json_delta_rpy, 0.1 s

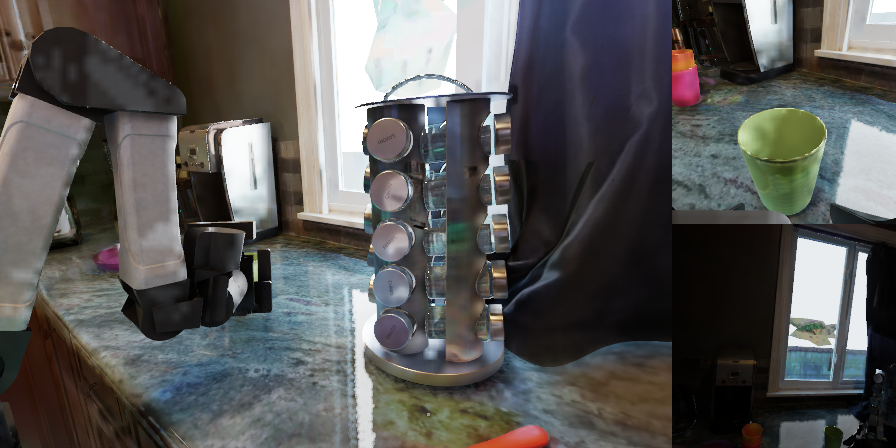R 352 113 31, 66 74 -16, 74 -67 -4, 73. Camera 37 -434 301, 70 67 -23, 68 -73 -5

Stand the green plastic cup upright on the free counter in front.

{"arm": {"position": {"x": -3.6, "y": -5.6, "z": 8.6}, "rotation": {"roll": -1.0, "pitch": 0.8, "yaw": -1.5}, "grip": 1.00}}
